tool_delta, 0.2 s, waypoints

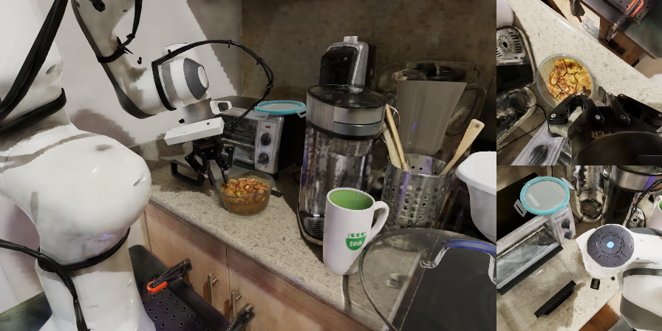R -85 337 690, 24 97 -4, -96 24 12, 34. Camera 410, -1 39 92, 100 1 0

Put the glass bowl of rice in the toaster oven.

R505499508500499500499
